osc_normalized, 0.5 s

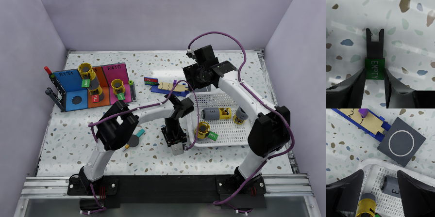R 396 -131 181, 56 19 -81, 38 -92 5, 55. L 197 -31 20, -40 -13 -91, -30 95 -1, 31. Camera -165 19 967, 49 -1 -87, -1 -100 0

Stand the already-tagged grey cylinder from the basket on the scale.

[-0.343, -0.206, 0.056, -0.022, 0.013, 0.352, -0.63, -0.036, 0.067, 0.047, 0.001, -0.003, 0.223, 0.63]
